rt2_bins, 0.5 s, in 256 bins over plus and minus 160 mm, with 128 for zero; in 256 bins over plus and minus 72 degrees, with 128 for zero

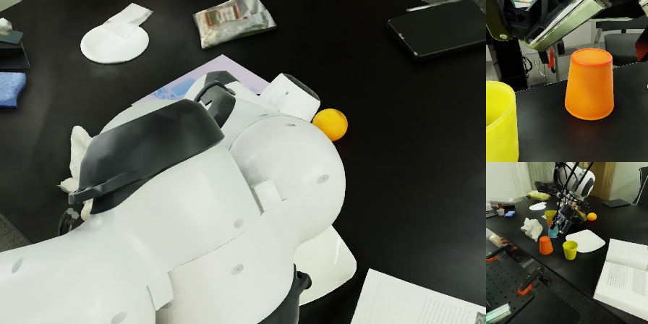R 460 95 108, -58 21 -78, 36 93 -2, 84. Camera 103 -364 958, 50 45 -74, 67 -74 0

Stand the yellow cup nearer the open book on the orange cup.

0 143 88 125 102 88 141 120
